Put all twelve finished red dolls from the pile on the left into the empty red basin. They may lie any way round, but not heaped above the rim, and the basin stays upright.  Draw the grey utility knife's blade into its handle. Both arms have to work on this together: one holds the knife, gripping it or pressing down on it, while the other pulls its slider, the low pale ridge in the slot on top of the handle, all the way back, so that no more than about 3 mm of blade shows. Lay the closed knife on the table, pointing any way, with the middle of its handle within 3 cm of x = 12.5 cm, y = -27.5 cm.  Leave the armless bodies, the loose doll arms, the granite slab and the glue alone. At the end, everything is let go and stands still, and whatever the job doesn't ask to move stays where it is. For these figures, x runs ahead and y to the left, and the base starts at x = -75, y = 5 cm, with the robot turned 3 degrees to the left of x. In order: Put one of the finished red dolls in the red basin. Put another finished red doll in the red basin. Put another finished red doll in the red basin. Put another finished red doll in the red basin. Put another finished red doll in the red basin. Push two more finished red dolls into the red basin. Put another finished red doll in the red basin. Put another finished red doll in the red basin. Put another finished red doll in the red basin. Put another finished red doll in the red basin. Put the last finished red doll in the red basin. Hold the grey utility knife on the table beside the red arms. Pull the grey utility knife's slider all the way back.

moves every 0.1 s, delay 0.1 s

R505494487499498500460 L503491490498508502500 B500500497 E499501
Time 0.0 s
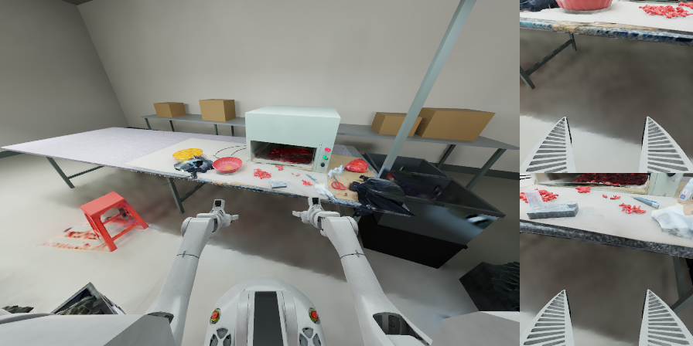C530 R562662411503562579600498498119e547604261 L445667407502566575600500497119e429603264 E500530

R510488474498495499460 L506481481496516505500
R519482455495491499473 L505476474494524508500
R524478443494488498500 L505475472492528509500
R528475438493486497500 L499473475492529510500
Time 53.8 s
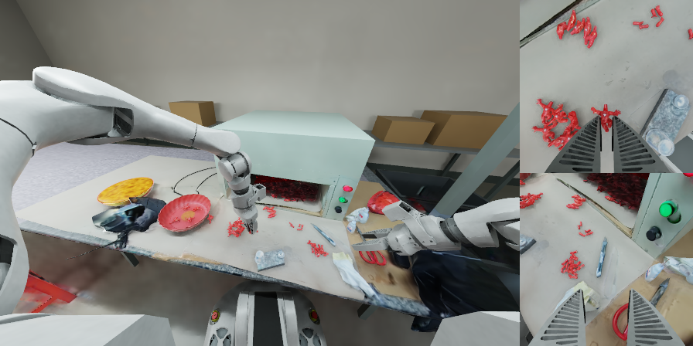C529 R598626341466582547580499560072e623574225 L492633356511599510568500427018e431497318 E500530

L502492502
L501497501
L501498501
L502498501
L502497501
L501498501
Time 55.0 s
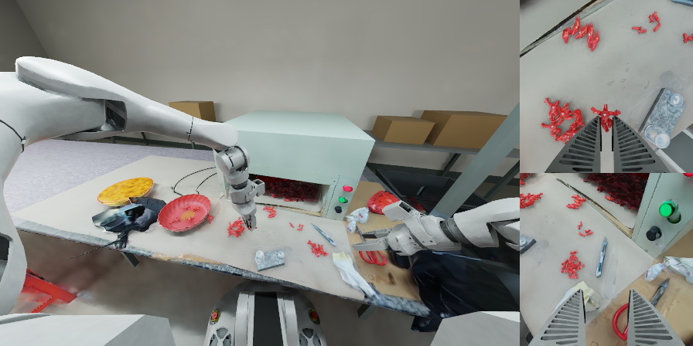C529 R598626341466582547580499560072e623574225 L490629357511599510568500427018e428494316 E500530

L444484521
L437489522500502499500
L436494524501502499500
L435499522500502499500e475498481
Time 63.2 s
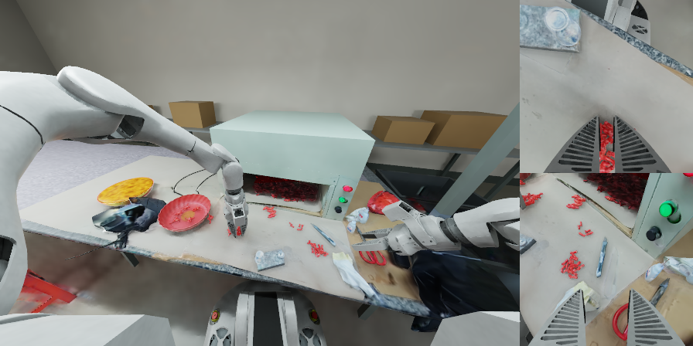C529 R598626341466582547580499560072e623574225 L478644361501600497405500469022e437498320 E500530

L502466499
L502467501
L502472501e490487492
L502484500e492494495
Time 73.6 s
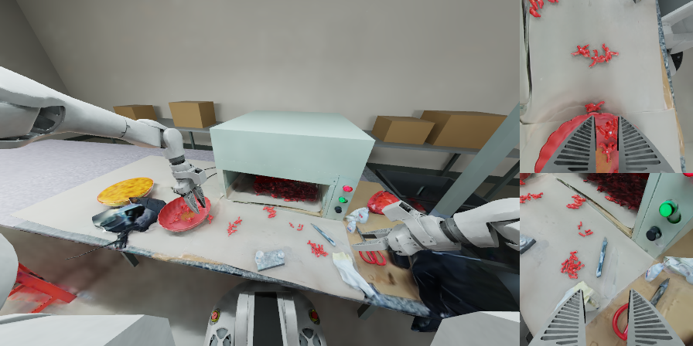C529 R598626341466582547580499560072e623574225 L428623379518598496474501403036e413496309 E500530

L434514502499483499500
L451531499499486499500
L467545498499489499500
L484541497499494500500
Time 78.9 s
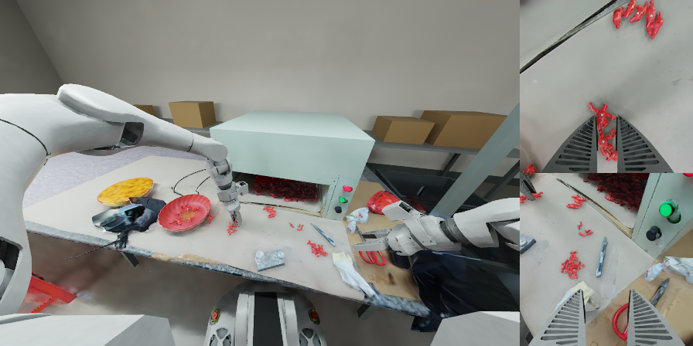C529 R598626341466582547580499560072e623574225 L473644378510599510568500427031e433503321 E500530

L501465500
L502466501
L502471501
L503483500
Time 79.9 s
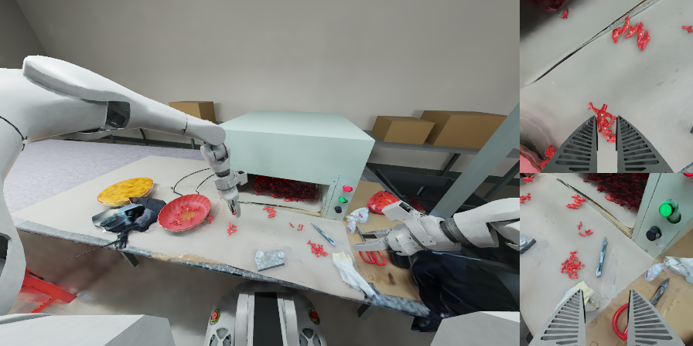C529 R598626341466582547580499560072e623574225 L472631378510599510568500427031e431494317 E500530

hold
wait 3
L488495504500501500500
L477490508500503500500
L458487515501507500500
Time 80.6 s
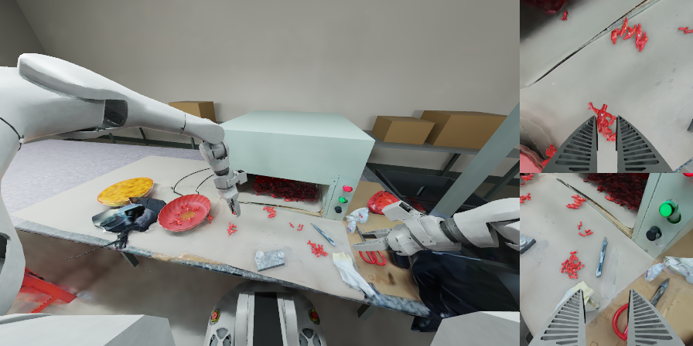C529 R598626341466582547580499560072e623574225 L471629378511599510567499426031e430494316 E500530

L448484520501509499500
L444487523502511498500
L443492525502512498500
L442496524502513498500
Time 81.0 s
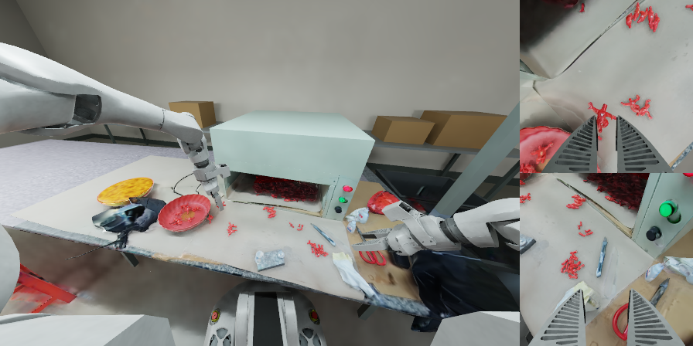C529 R598626341466582547580499560072e623574225 L450625385514599508555499416031e423492313 E500530

L442498524502513498500
L443506522501512498500
L443515519501512498500
L457532512500510499500
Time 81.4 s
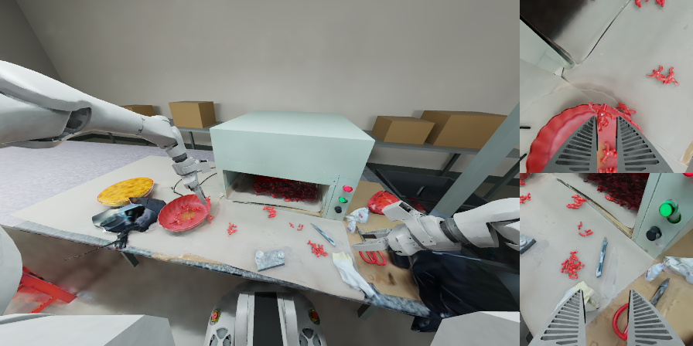C529 R598626341466582547580499560072e623574225 L427624395519598508539500408031e420499314 E500530

L470546505500508500500
L486542500499505501500
L492532496499503501500
L498516497499502501524
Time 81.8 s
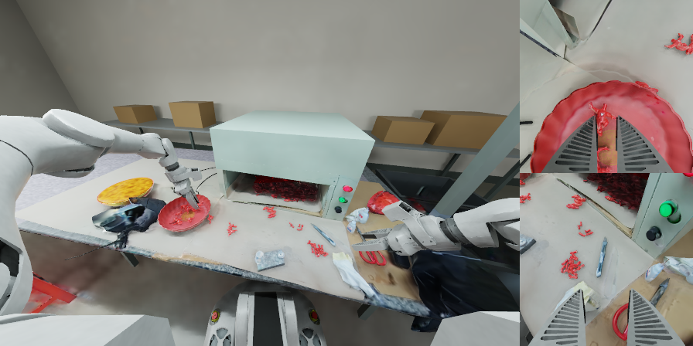C529 R598626341466582547580499560072e623574225 L416637398520598507531501405031e423514319 E500530

L498506498499501501523
L501488498500501501514
L502475497
L515466490499511509500
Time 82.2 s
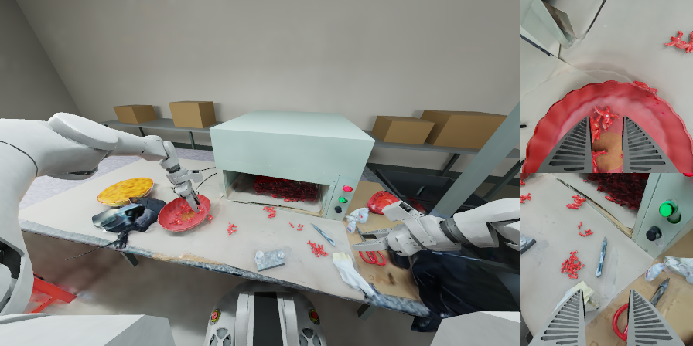C529 R598626341466582547580499560072e623574225 L418637397520598507530500405052e424513319 E500530

L529465483499521517500
L547474481500526520500
L551487479500528522500
L541497481499521517508
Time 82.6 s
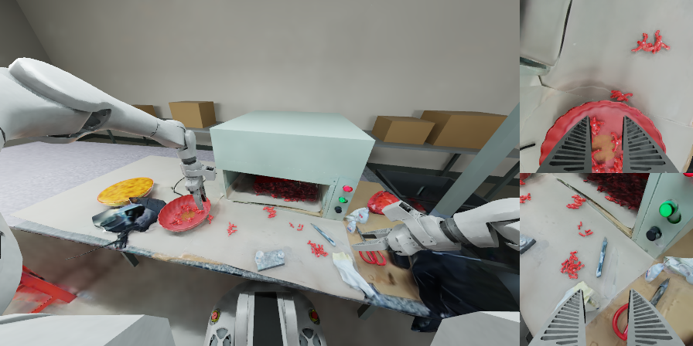C529 R598626341466582547580499560072e623574225 L431627390499600502502502400052e428496317 E500530

L528500486499514511508
L511501494500507506500
L502500499500503502500
L498500502
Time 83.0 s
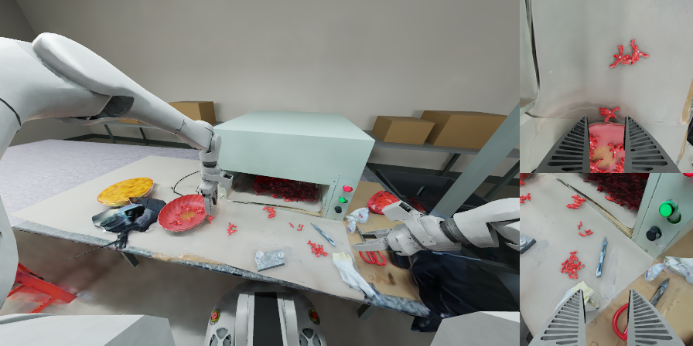C529 R598626341466582547580499560072e623574225 L442627386487599502486500401058e439491318 E500530

L498500501
L498500501
L498500501
hold
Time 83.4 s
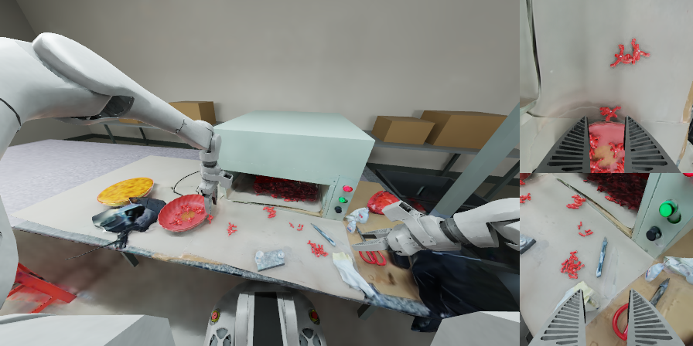C529 R598626341466582547580499560072e623574225 L441627386487599502485500401058e439491318 E500530

hold
hold
hold
L497501494500505500512
L495501490500511500512
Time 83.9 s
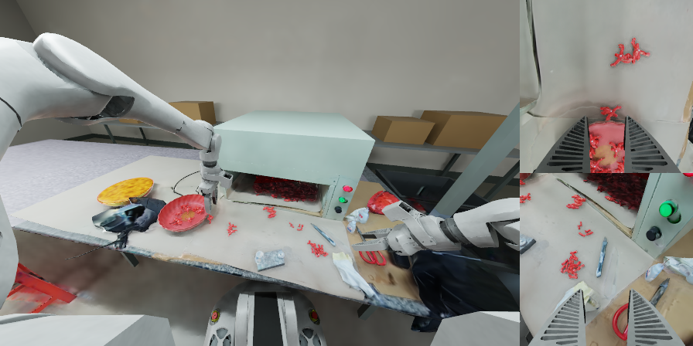C529 R598626341466582547580499560072e623574225 L441627386486599502483500401061e439491318 E500530

L496509494501508500507
L498519500
L496527500
L495529500
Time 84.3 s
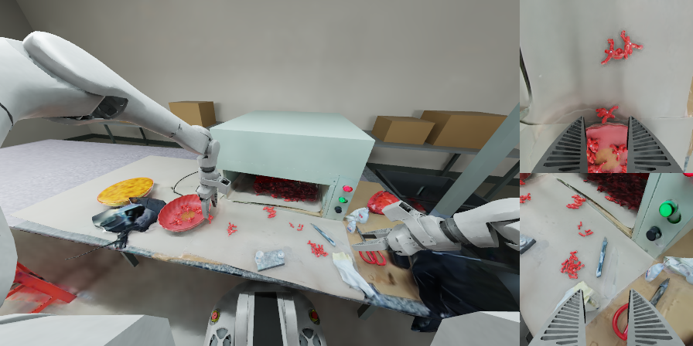C529 R598626341466582547580499560072e623574225 L439632384486599504475501403069e437491317 E500530

L496527500
L497524500
L497520500
L498517501
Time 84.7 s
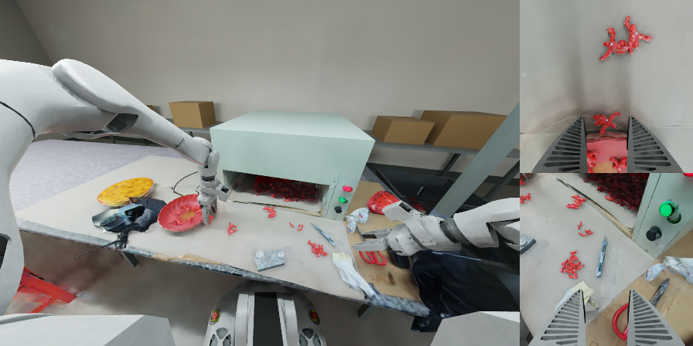C529 R598626341466582547580499560072e623574225 L438642384486599504475500403069e437498320 E500530

L499509501500500500495
L500503500500500500495
L500500501500500500491
L500500501500500500491
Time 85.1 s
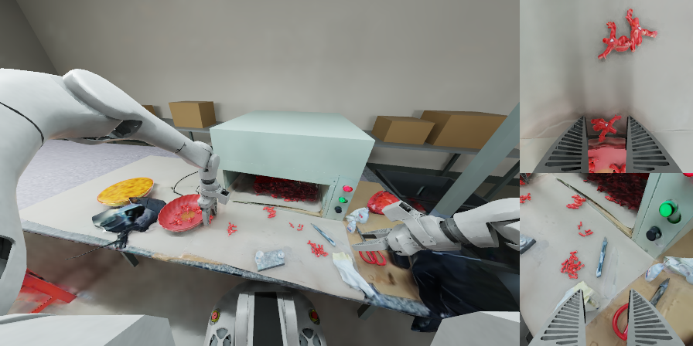C529 R598626341466582547580499560072e623574225 L437645384486599504475500403063e437501321 E500530

L500500500500500500491
L500500500500500499491
L500500500500500499491
L500500500500500500491
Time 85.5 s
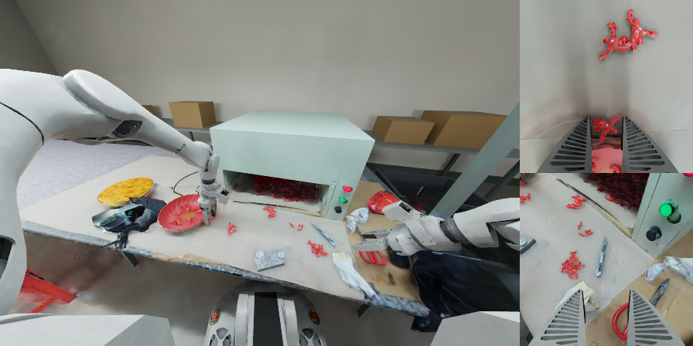C529 R598626341466582547580499560072e623574225 L438645384487599504475500403048e437501321 E500530

L500500500500500500491
L500500500500500500495
L499500500500500500495
L504493500500500500495
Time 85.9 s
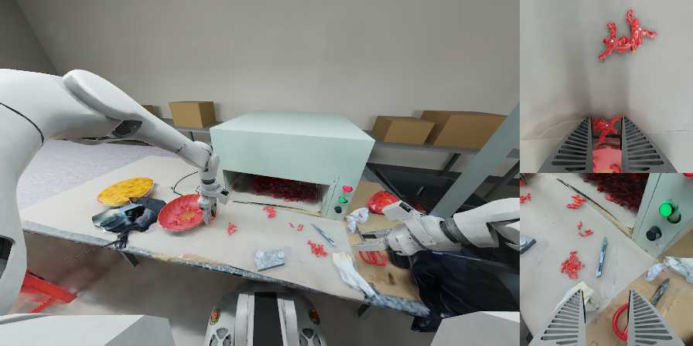C529 R598626341466582547580499560072e623574225 L438645384487599504475500403046e437500321 E500530

L508486499500500500505
L516474498
L523465497
L522466498
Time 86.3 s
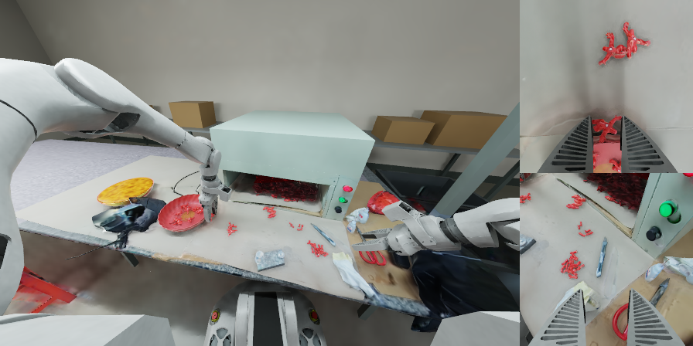C529 R598626341466582547580499560072e623574225 L441639383486599503475500403046e438496320 E500530

L518471499
L511484499
L506493500
L504498498
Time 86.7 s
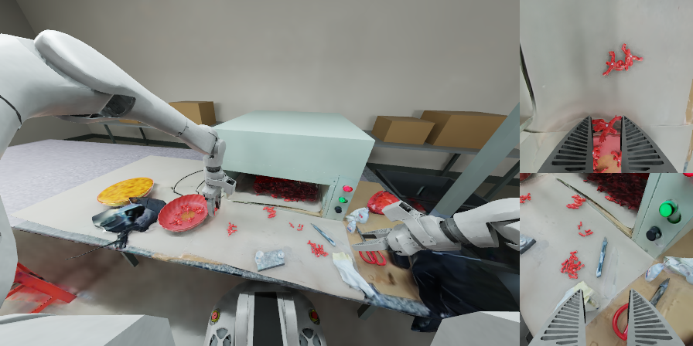C529 R598626341466582547580499560072e623574225 L445630383486599504475500403046e440490318 E500530

L504499498
L503499498
L503499499
L503499500
L502499500
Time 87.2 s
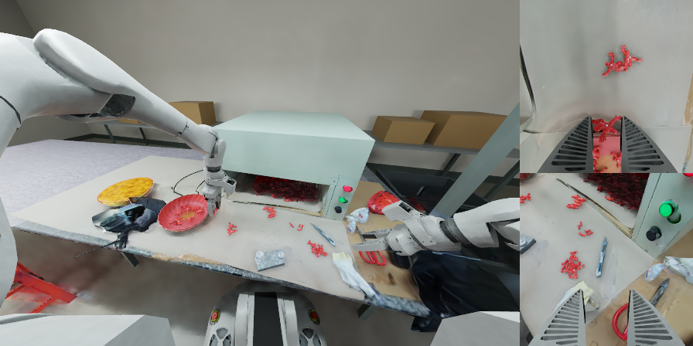C529 R598626341466582547580499560072e623574225 L446630383486599504475500403046e440490317 E500530

hold
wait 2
L494489501501495497500
L488479503502490495500
L465482509503480489500
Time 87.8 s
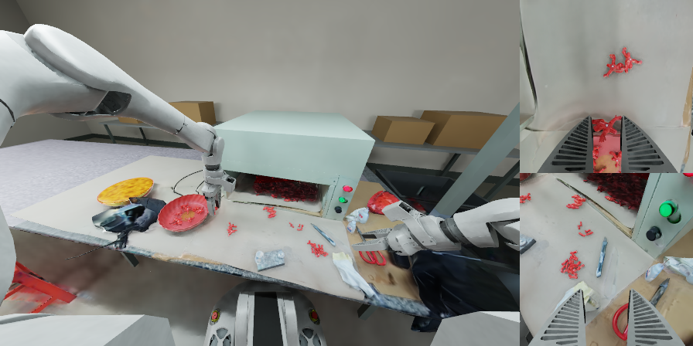C529 R598626341466582547580499560072e623574225 L446627383489599504479501402046e436489316 E500530

L445491512504472484500
L434497516505466481500
L436499516505464480500
L434506516505464480500
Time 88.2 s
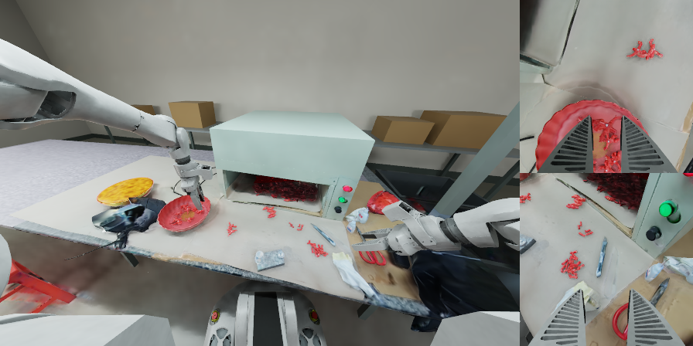C529 R598626341466582547580499560072e623574225 L426623388509599509520507402046e418491309 E500530

L434513514505465481500
L449529510504471484500
L463545505503476487500
L479543498501487493500
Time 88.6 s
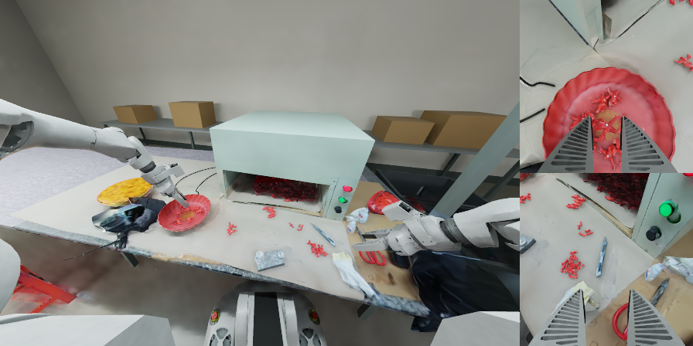C529 R598626341466582547580499560072e623574225 L405629393527593525562503422046e405502304 E500530

L487535495499496498500
L496517499500499500524
L499507497500500500524e497505498
L502488498500501500515
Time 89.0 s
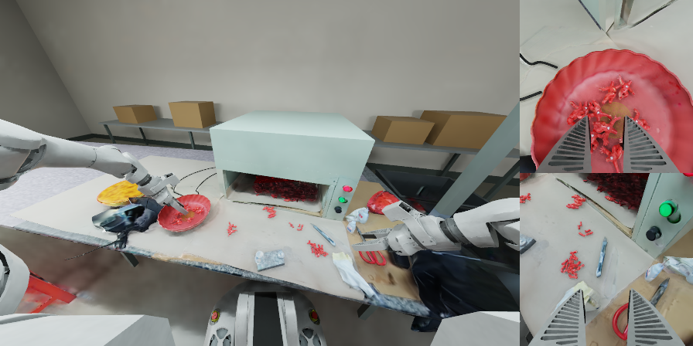C529 R598626341466582547580499560072e623574225 L401639393529592528568500427060e403510305 E500530

L501475495500502501500
L519468493502519504500
L535468489503534507500
L545479490504541507500
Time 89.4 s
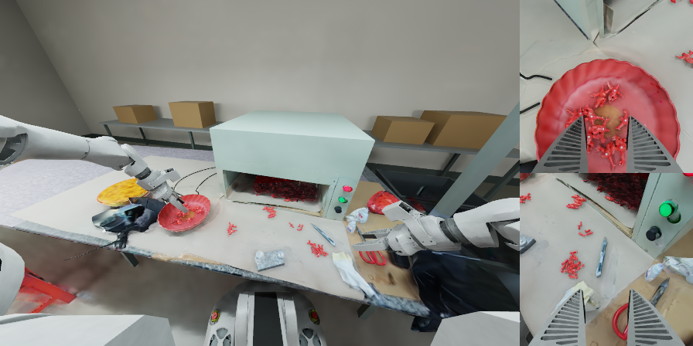C529 R598626341466582547580499560072e623574225 L406630390530593523555503416068e402505303 E500530

L546491490504543508500
L544500487504543508496
L543501486503543508500
L541503485503543508500
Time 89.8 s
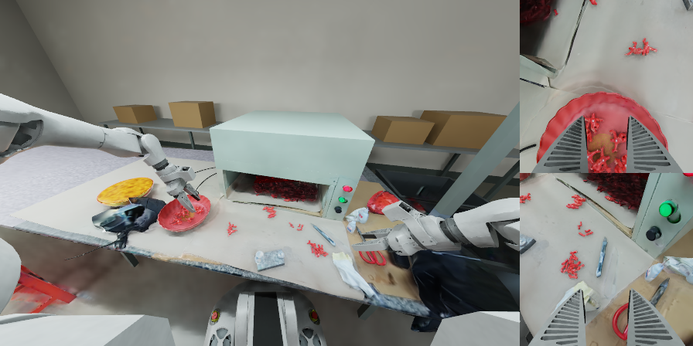C529 R598626341466582547580499560072e623574225 L423626388529595510497512401066e408501306 E500530

L541502487503543508500
L540502487503543508500
L540502487503543508500
L541504487503543508500
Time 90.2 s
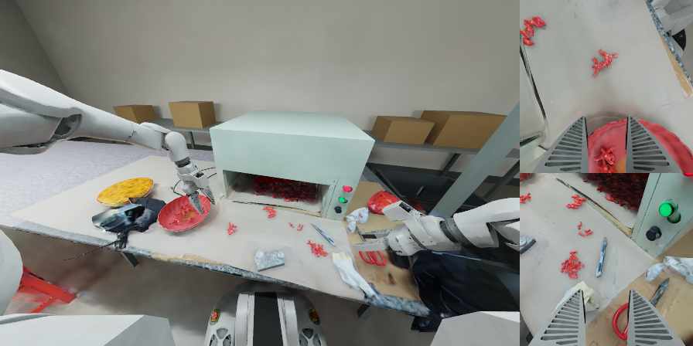C529 R598626341466582547580499560072e623574225 L440626384520598499439512421065e418499313 E500530

L543505486503543508500
L547508485503542508500
L550510483502542508500
L543511484501533506500
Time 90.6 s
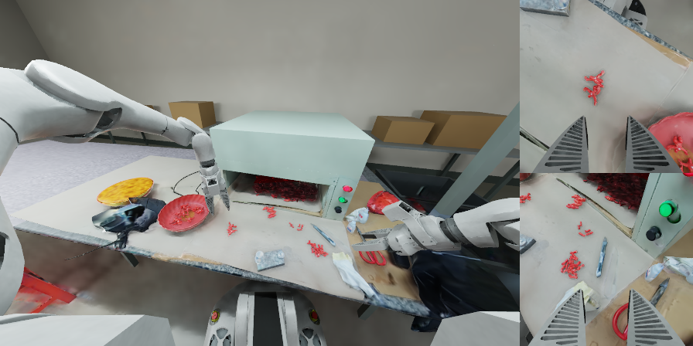C529 R598626341466582547580499560072e623574225 L458627380507600497405505470065e432497318 E500530

L534511485500524504500
L517508490500512502500
L505504494499504501500
L499502498
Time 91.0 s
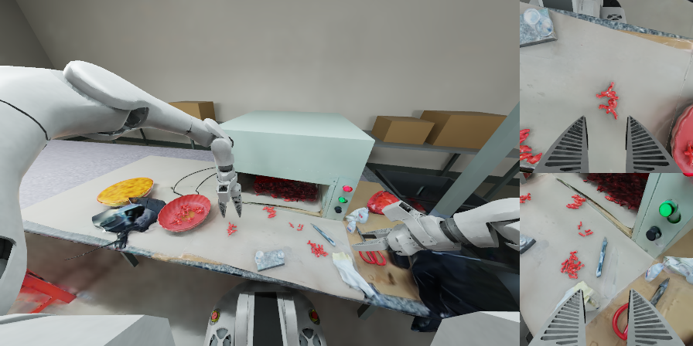C529 R598626341466582547580499560072e623574225 L470629376501600497400501497065e440497321 E500530

L498502498e496503500
L499502498e495503500
L497504497
L498502498
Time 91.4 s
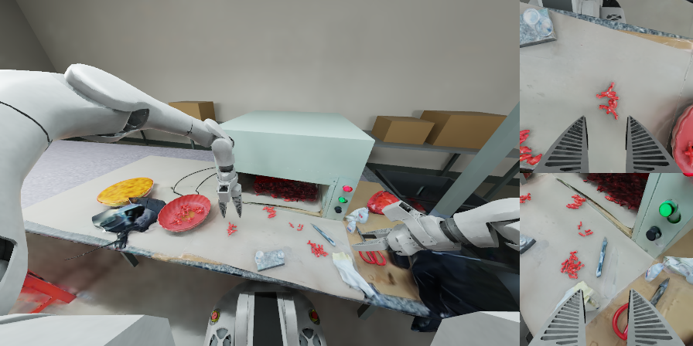C529 R598626341466582547580499560072e623574225 L470630376501600496400501497065e440498321 E500530

hold
hold
hold
hold
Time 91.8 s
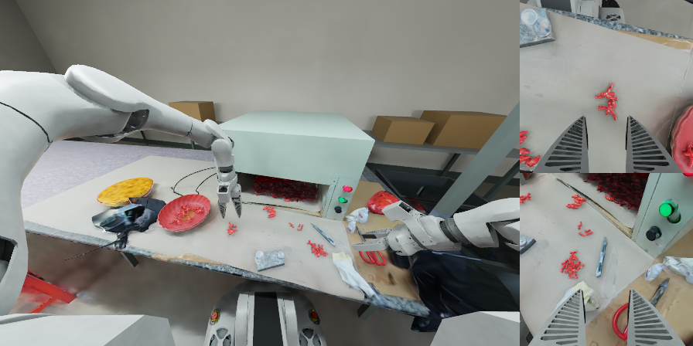C529 R598626341466582547580499560072e623574225 L469630376500600496400500498065e440498321 E500530

hold
hold
L498512494
L496525488
L498531490
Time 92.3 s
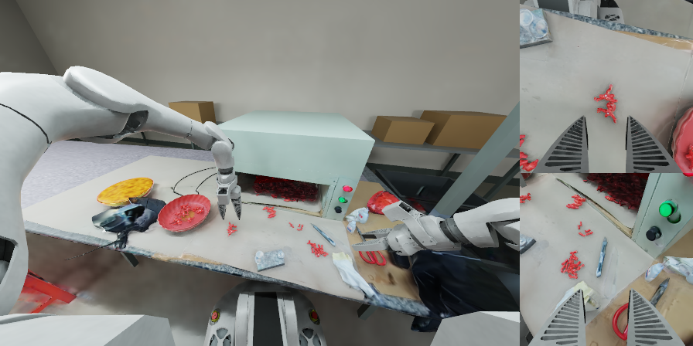C529 R598626341466582547580499560072e623574225 L469633374500600496400500499065e439499321 E500530

L498532495
L499526498
L499520499
L500511501501499500495
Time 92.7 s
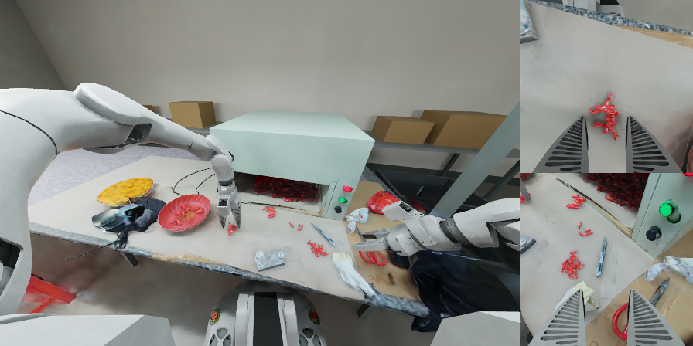C529 R598626341466582547580499560072e623574225 L469644372500600496400500498065e438504322 E500530

L500504502501499500495
L500501501500500500491
L499501501500500500491
L499501501500500500491
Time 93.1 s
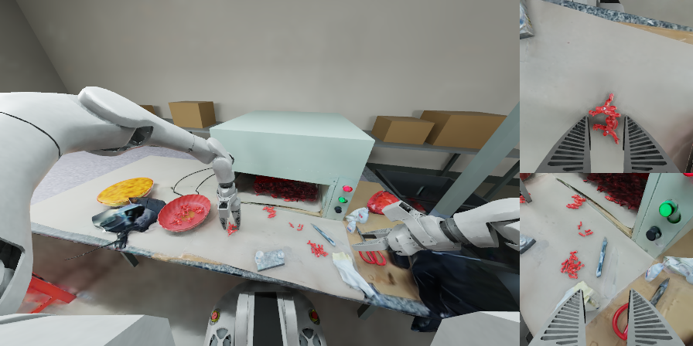C529 R598626341466582547580499560072e623574225 L469645372500600496400500498054e439505323 E500530

L500500501500500500491
L499500501500500500491
L500500500500500500491
L500500500500500500491
